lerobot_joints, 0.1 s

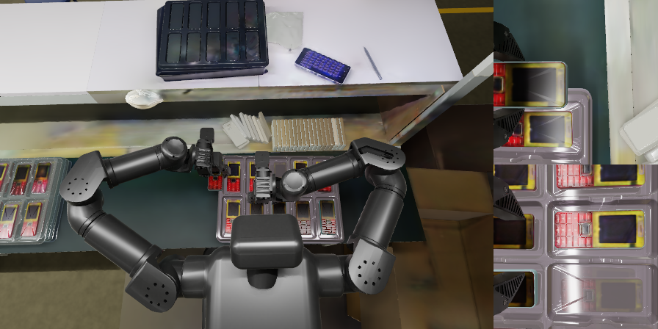R joints -92 -35 100 -138 -170 -19 -82, 255 -32 119, 0 0 -100, -4 -100 0, 68. L joints -117 53 -122 -120 173 26 69, 368 151 118, 0 0 -100, -4 -100 0, 60. Camera 29 32 1144, 35 -1 -94, -3 -100 -1
{"right_j1.pos": -91.6, "right_j2.pos": -34.8, "right_j3.pos": 100.3, "right_j4.pos": -138.2, "right_j5.pos": -170.0, "right_j6.pos": -19.1, "right_j7.pos": -82.4, "right_grip.pos": 63, "left_j1.pos": -116.6, "left_j2.pos": 52.7, "left_j3.pos": -122.0, "left_j4.pos": -119.7, "left_j5.pos": 173.4, "left_j6.pos": 26.1, "left_j7.pos": 68.6, "left_grip.pos": 56}

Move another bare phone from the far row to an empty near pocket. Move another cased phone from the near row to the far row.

{"right_j1.pos": -92.8, "right_j2.pos": -42.4, "right_j3.pos": 100.9, "right_j4.pos": -138.6, "right_j5.pos": -169.7, "right_j6.pos": -12.0, "right_j7.pos": -81.5, "right_grip.pos": 63, "left_j1.pos": -112.4, "left_j2.pos": 48.4, "left_j3.pos": -117.4, "left_j4.pos": -119.6, "left_j5.pos": 174.8, "left_j6.pos": 21.4, "left_j7.pos": 70.4, "left_grip.pos": 40}
